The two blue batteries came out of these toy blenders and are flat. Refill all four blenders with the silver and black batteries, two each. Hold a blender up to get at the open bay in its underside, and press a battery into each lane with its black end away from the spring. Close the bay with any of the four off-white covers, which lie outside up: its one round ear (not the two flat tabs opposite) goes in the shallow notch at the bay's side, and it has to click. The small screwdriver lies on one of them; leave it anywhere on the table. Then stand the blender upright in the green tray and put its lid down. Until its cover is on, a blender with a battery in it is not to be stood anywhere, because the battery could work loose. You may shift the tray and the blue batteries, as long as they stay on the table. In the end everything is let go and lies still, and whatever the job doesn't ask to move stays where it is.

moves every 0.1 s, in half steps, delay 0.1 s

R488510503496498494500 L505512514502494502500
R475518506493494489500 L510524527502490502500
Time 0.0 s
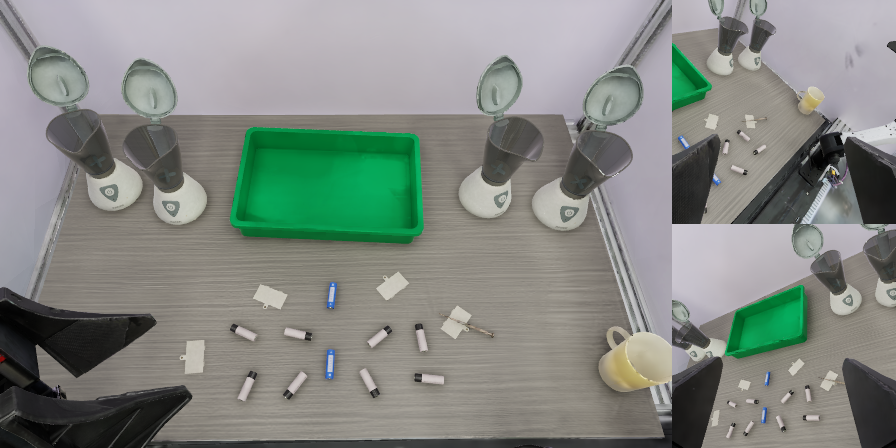C560 R593592280493508599585552502090 L469593279577496563556457429090

R459532511487490479460 L517540549504484504500
R447540514486484473460 L516542563508478505500
R447540516486484473460 L516528555510484501500
R440542520484480471470 L516522553514488499500
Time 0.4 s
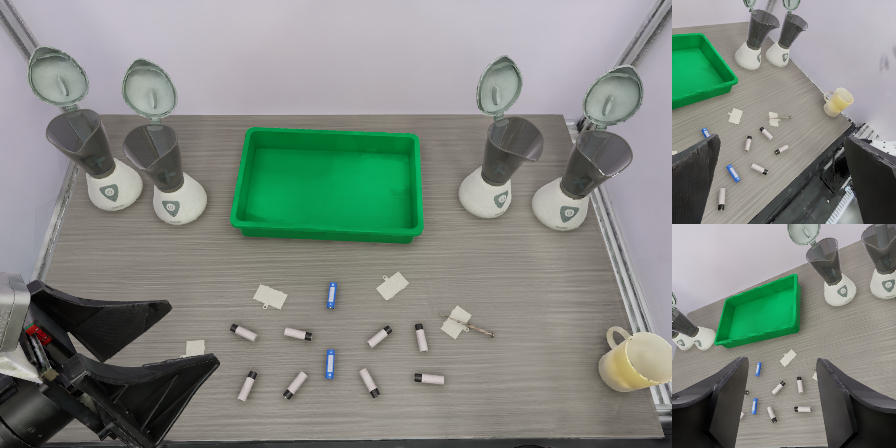C560 R587597281490515598590544502048 L470604288568503573568460439089

R440540522484480471475 L512518559516486497500
R444536520484480473487 L506516561516484497500
R446538524484480475500 L506518561516486497500
R446538524484476475500 L504516562518488497500
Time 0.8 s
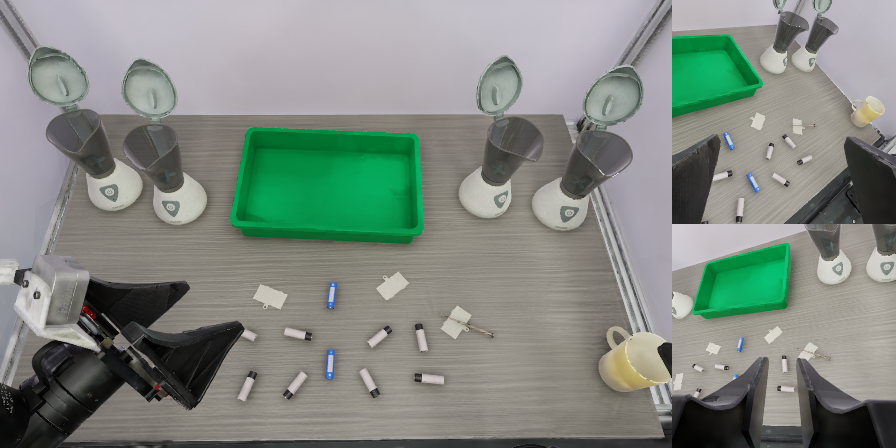C560 R581604284487526596595532504023 L472611297561504579574463444090

R450538523486478477500 L501516564518488499500
R454540525486478475500 L497520566518488501500
R456540527486480475500 L499520568518488501500
R456536527487478479500 L497522566516488503500
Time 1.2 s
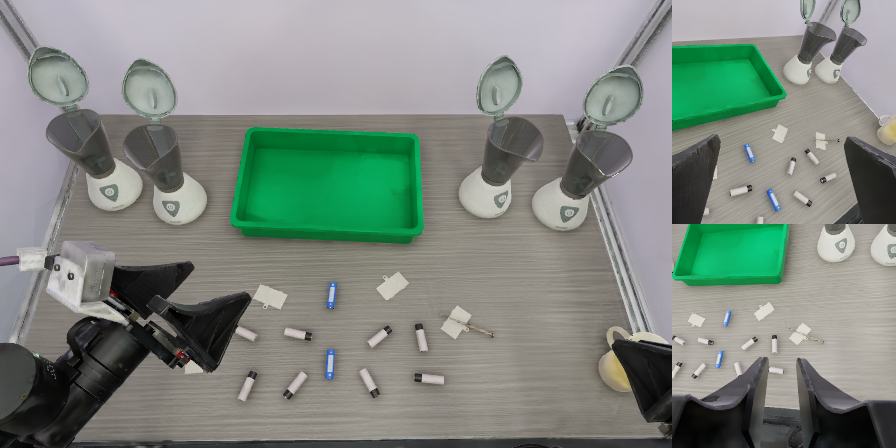C560 R575612287483538591597521509023 L470618308553502585580467451090

R458536529487478479500 L493526568516488503500
R460538531487476479500 L489526569518488503500
R464534532489478481500 L485522565518488503500
R464534534489476483500 L483524565518490505500
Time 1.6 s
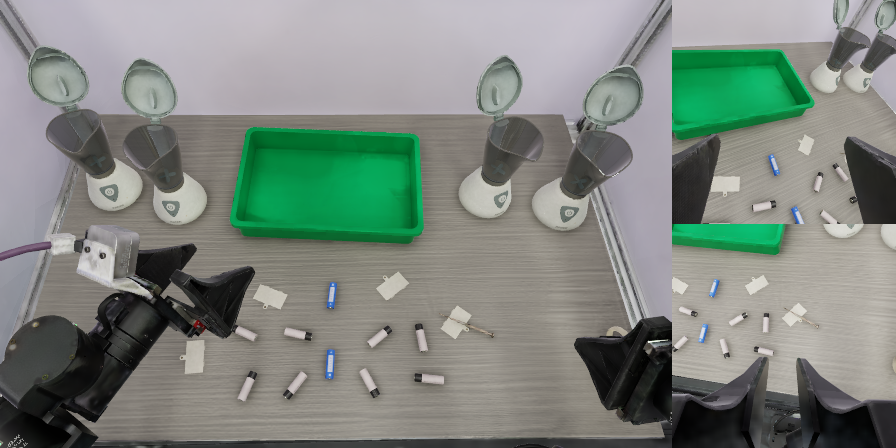C560 R571620291483551584598511513023 L467627318545503590586470458090

R458534533489470483500 L481522565518490505500
R460532533491470483500 L480522563518490505500
R467536538489472483500 L476526562516490507500
R469538538489472483500 L474526560518490507500
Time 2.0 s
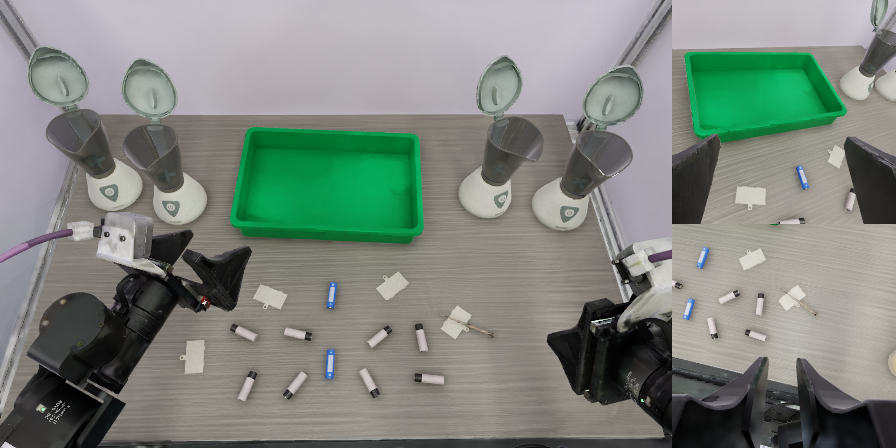C560 R566628295478562576597504526023 L464635328538503593590475464090

R473536538491476485500 L472522556518490507500
R473538538491472485500 L470526556518490507500
R475540538491472485500 L470524556518492507500
R479536537493474487500 L468524554516492507500
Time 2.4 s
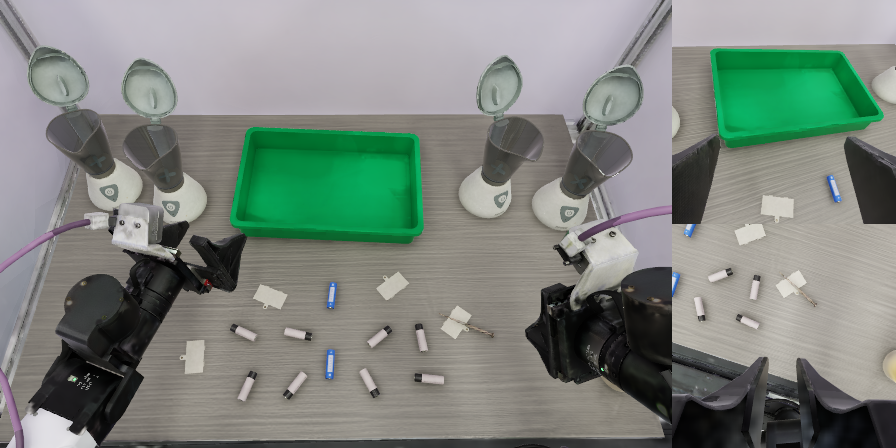C560 R564636299477571566594498534023 L458645338530505595593479471090

R481542539491472487500 L464522552516490507500
R483544541491472487500 L462522549517490509500
R485540539493472487500 L465520546517492509500
R487544539491470487500 L459528543515490509500
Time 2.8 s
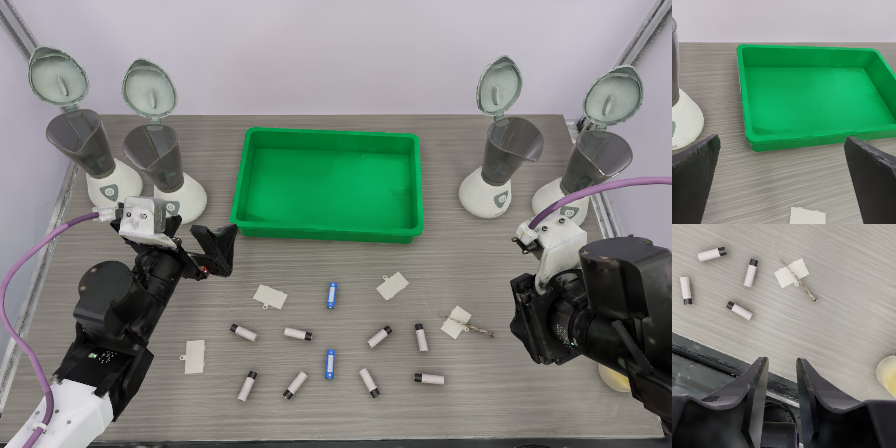C560 R562645304477580555589495544023 L452654346523506597596483478090

R487546539491470487500 L457528543515490511500
R491542535493472489500 L457522539515492509500
R491546535493472487500 L453526539513490511500
R493550536491470487500 L451526537513490511500
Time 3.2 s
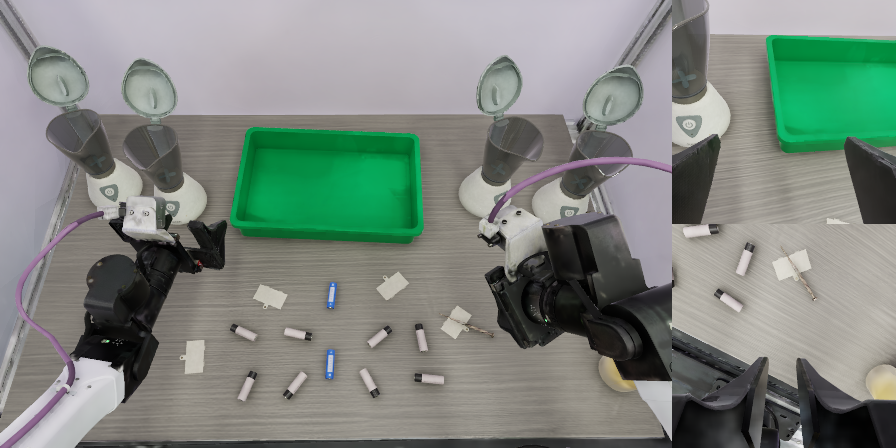C560 R562653309478587544583494555023 L445663352516508598598487485090

R495548536491472487500 L454522533513490511500
R497552536491472487500 L450528533513490511500
R500554534491470487500 L448528532513490511500
R498550530491472489500 L450524529513490511500
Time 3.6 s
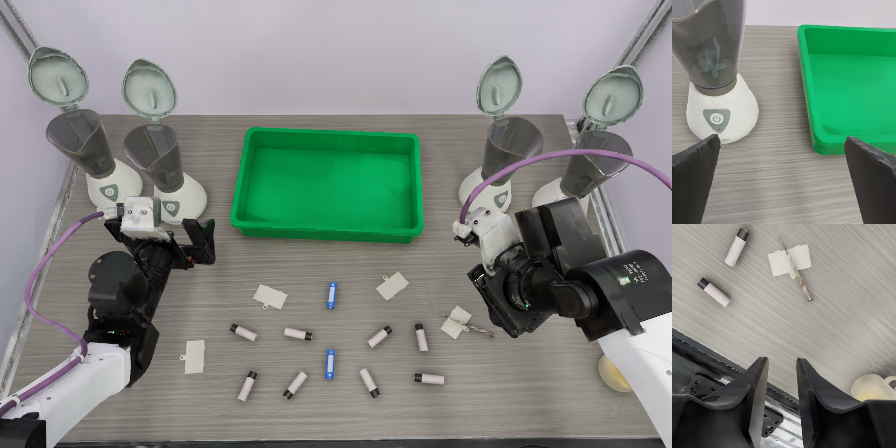C560 R562662313480592534576493565023 L437672357509509599599492492090

R500554530491472489500 L448526530511490511500
R500558528489470487500 L448526532511490511500
R502554526491472489500 L450522533511492511500
R504558524489470487500 L454518549511492511500
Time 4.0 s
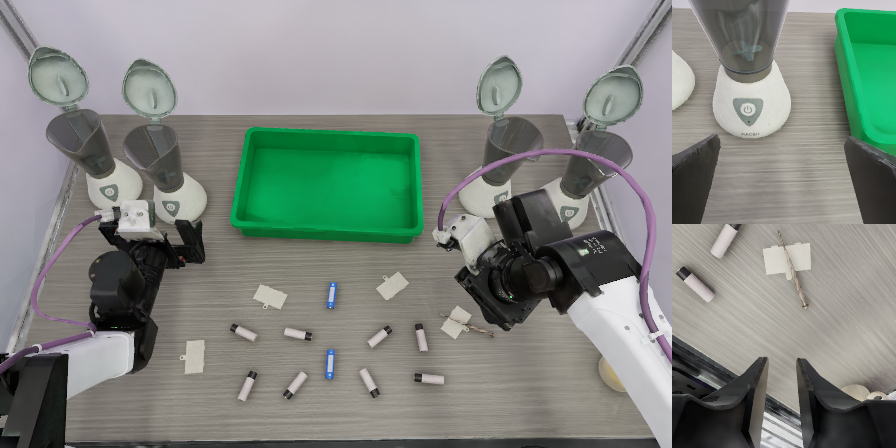C560 R562672316483596523567494574023 L428683361501513599600495499090

R506562525489470487500 L459502565515494511500
R507556521489472487500 L469484574519496509500
R511564519487470485500 L478470557520498507500
R513564517487472485500 L488462533518500505500
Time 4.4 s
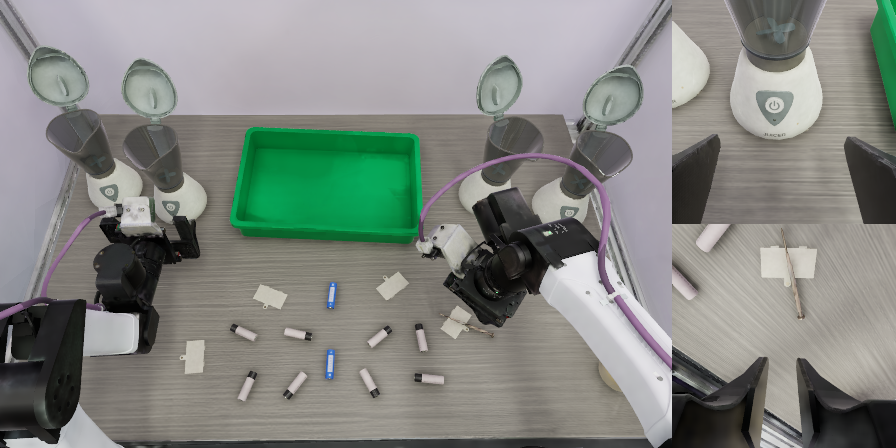C560 R563681319487598513557497582023 L423690368498514599600498503090

R515558515489474485500 L495456520518500505500
R513554511491478487500 L495458518516502505500
R511542509495480490500 L495460518516502505500
R510534505497484492500 L495462516514502503500
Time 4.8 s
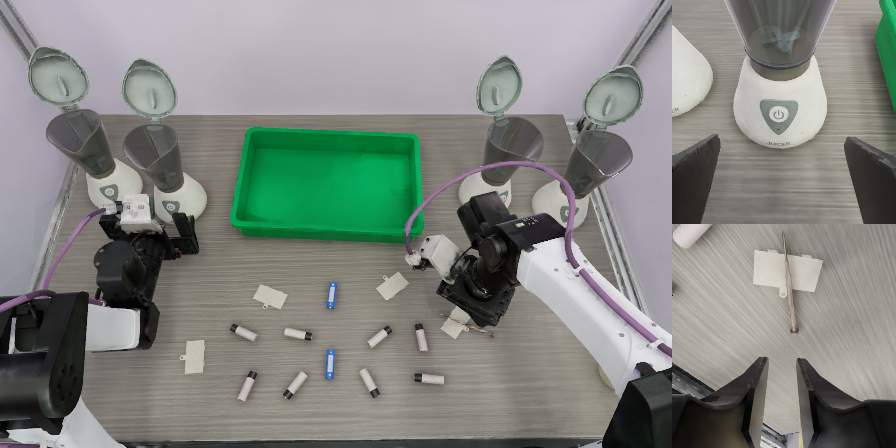C560 R564690321491600505548500588023 L423689369498512599600499502090

R510530503498486494500 L497466514512500503500
R508524503498488494500 L499478508508500503500
R508522501498490494500 L502490504
R506520502496490494500 L502496500
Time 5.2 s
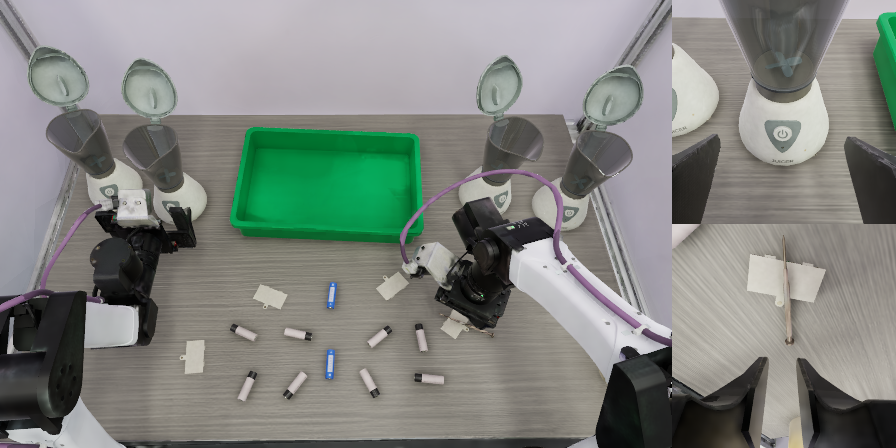C560 R565694321493600503544500590023 L422685371498507600600500502090

R508520501496492494500
R508520499496492494500
R506514496496494496500
R506508496498494496500
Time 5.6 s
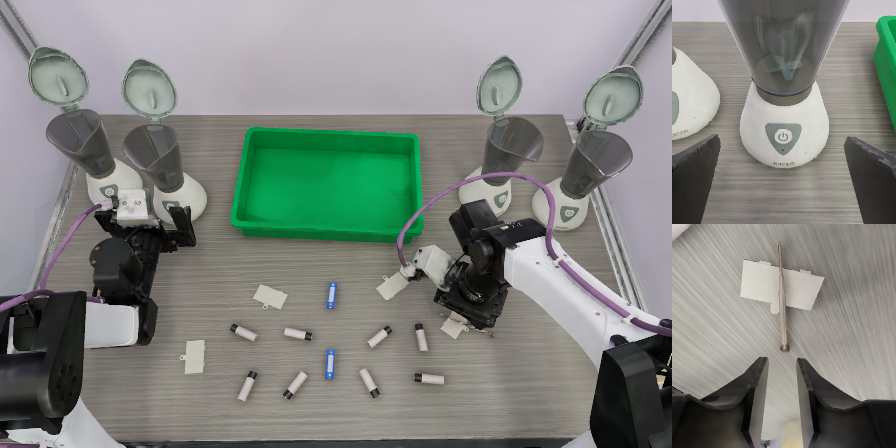C560 R565697322495600501542501591023 L422684371498506600600501502090

R504504496
R504502496
R504502494
R504502494
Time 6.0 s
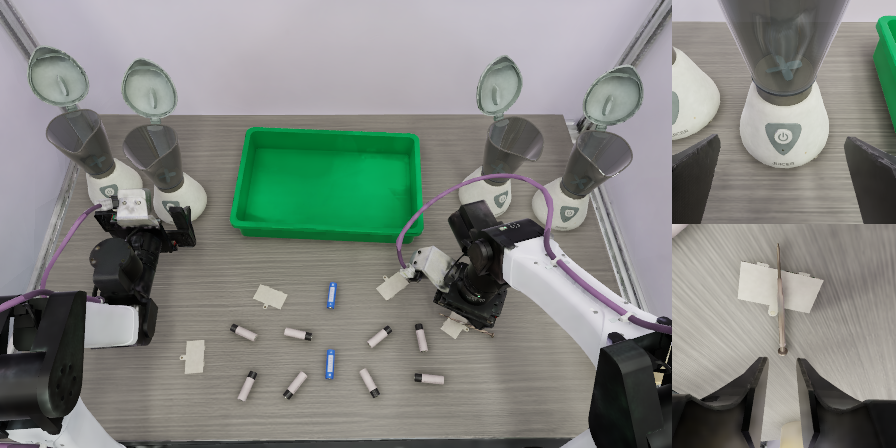C560 R565698322495600502541501591023 L422684371498506600600501502090

R504500494
R502500496
R502498496
R500498496
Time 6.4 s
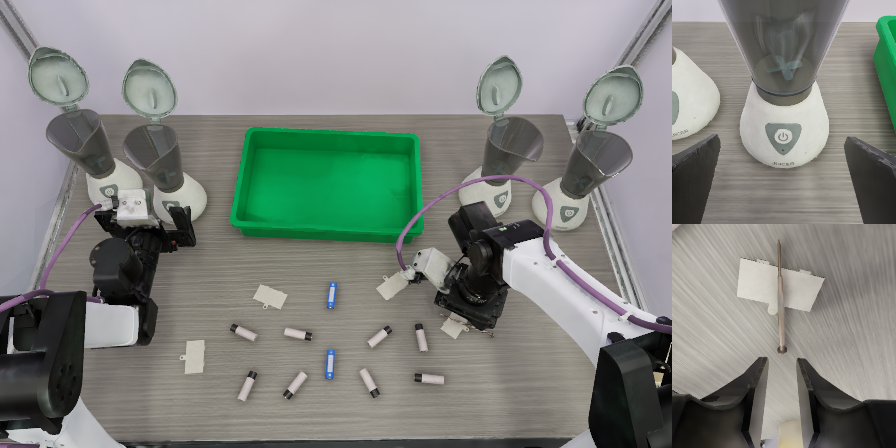C560 R566698322496600501540500592023 L422684371498506600600501502090

R502500494 L498502530498502498500
R502500494498496502500 L496500558
R502500494 L496502562
R502510498 L500520560494504498500
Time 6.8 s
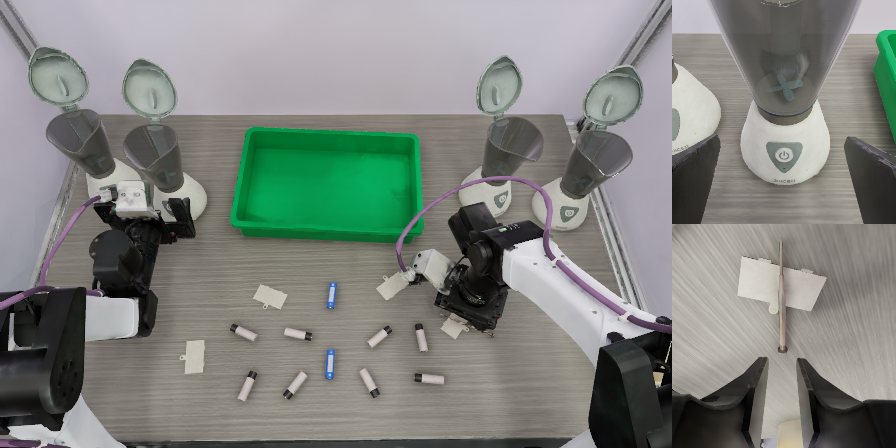C560 R566698321496600501538501592023 L421680378497502600600501502090

R500520500 L503538548490504497500
R500524500 L505538548490504497500
R498522506 L503532538490504497500
R497520510 L506528530490504497500
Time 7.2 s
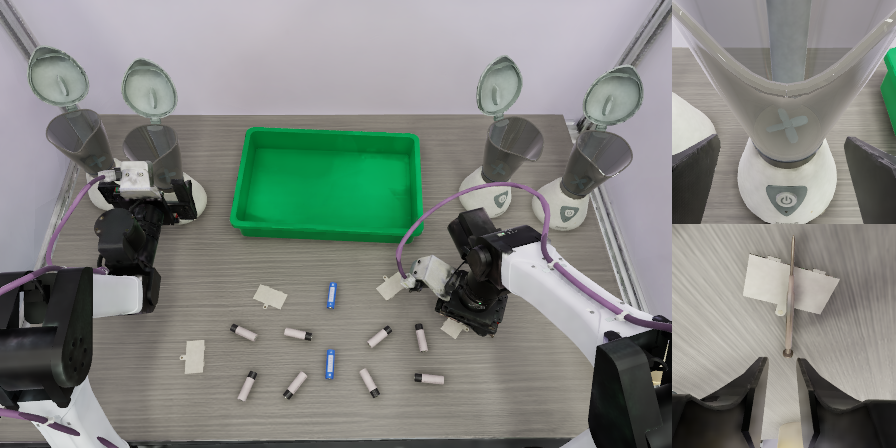C560 R567701320497600499537502593023 L421682385498503600600501502090

R495520512 L504524526492502497500
R497520510 L506526526492502497500
R497518508 L504530522492502497500
R497518508 L503530520490502497500
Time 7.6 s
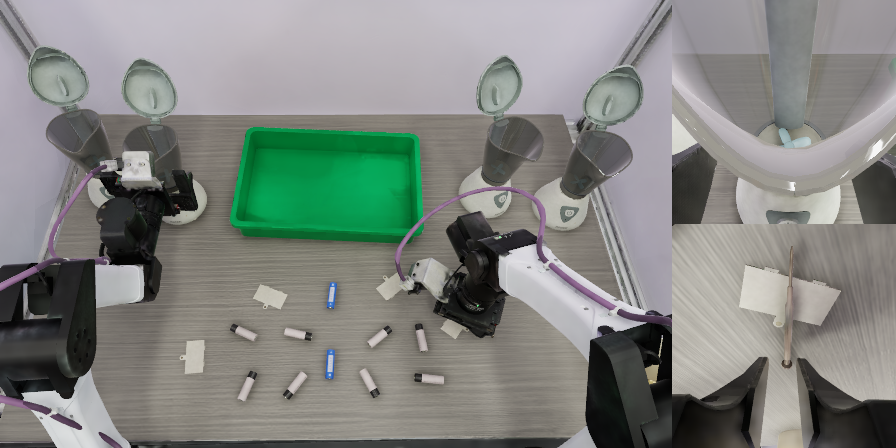C560 R567704320497600499537502593023 L421682389498503600600501502090

R497514508 L503528516492502497500
R495516510 L503526510492502497500
R495518508 L504526506492502497500
R495514508 L504526502492502497500
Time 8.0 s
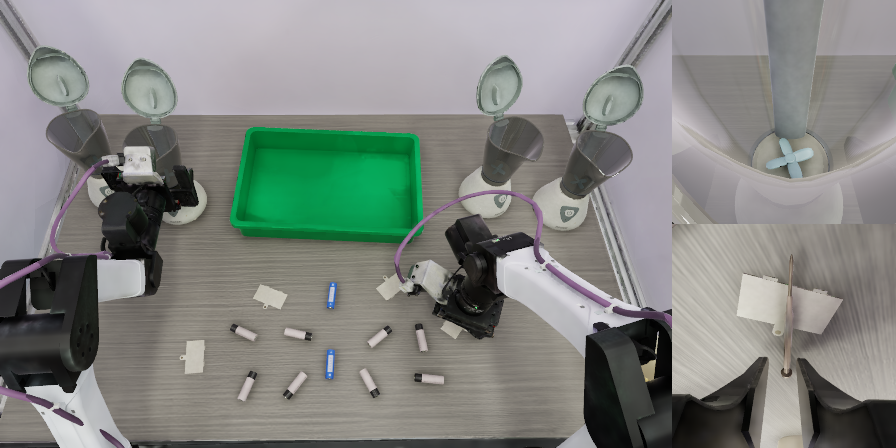C560 R567706320496600500537502593023 L420682391498504600600501502090

R498510506 L504524502492502497500
R497504508 L504524502494502498500
R497502508 L504524502494502498500
R498502506 L504522502
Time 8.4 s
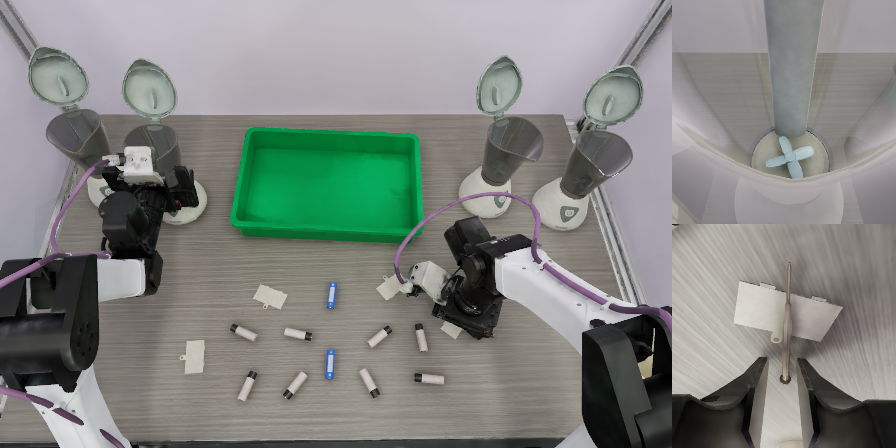C560 R567707320496600500537502593023 L420684391498505600600501502090

R498502506 L504514500
R498502504 L504504500
R498502504 L502496500
L502496500
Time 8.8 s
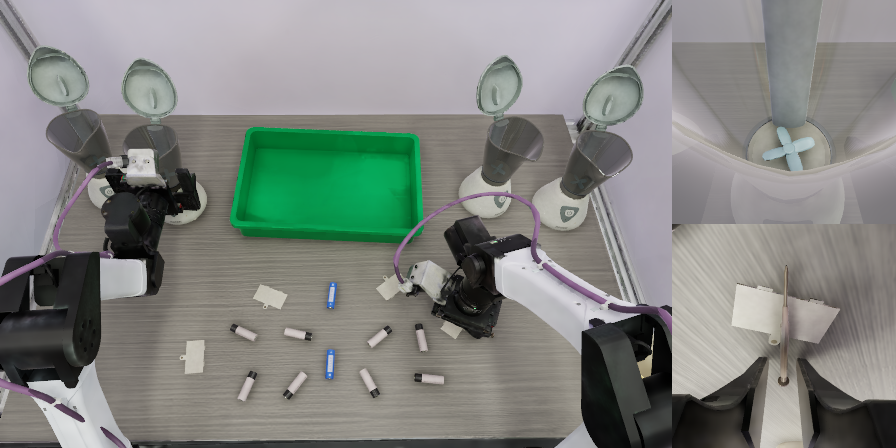C560 R566707321496600500537501593023 L421686391499507600600500501090

L500496500
hold
hold
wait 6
R500498500500500500477 L500498500500500500460
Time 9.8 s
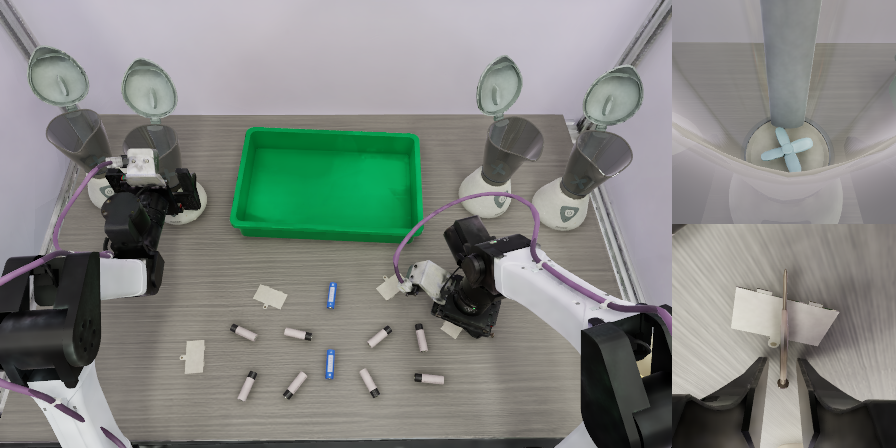C560 R566707321496600500537501593023 L421686391499507600600500501090

R500498500500500500477 L500498500500500500460
R500498500500500500486 L500496500500500500460
L498498500500498502460
L498498500500498502460
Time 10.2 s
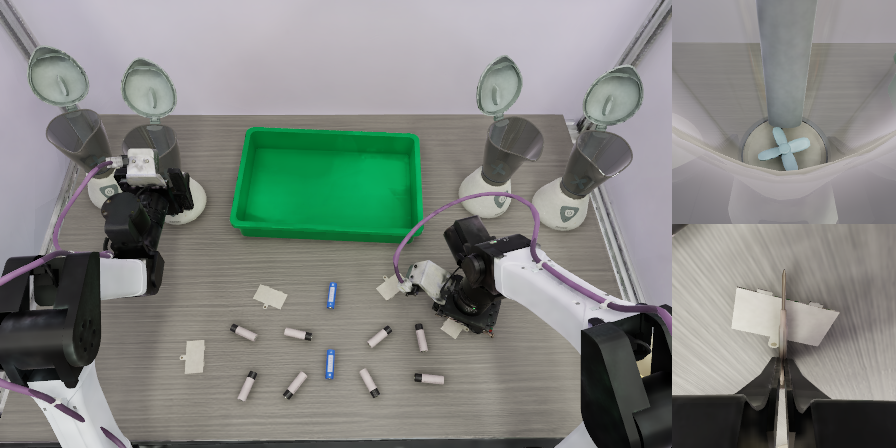C560 R566707321496600500537501593005 L421686391499507600600500501061

L498498500500498500460
R500490500 L498486500
R500482500 L498474500
R500462502 L498450500
R498444504 L498426500
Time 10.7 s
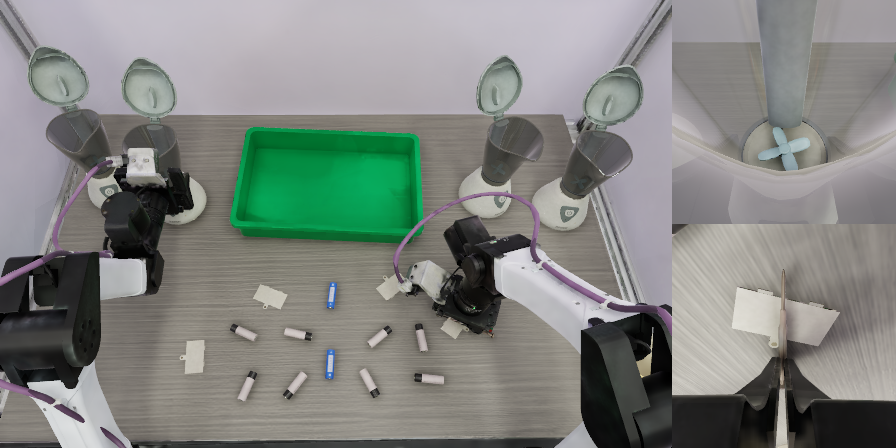C560 R566707320496600499537502593005 L421686391499509600600500501061

R510438535 L501420490500498498490
R520440560 L501414484502498494490
R520454554 L501422488508498495490
R528482556 L505434480501494484490
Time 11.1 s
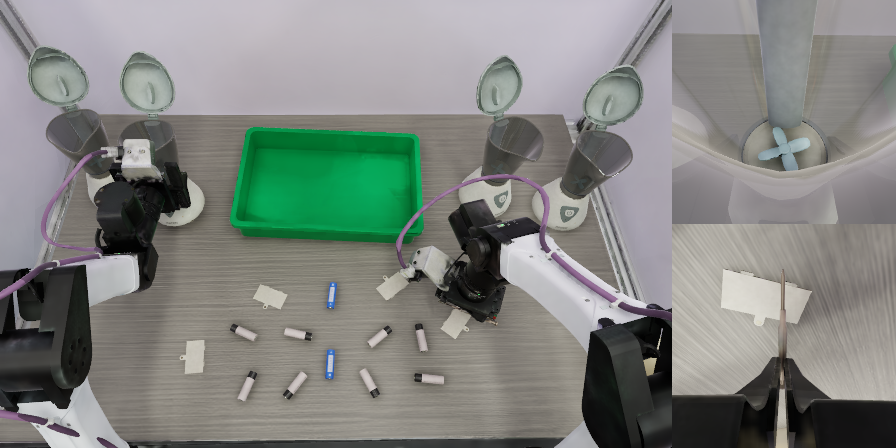C560 R568699328495600503540499592005 L421680389499515599600498501061

R529502548494494498496 L508448470492492477490
R530514558496494498496 L513456459480490469490
R529518568 L519454453478490464490
R526520560 L524458450477488462490
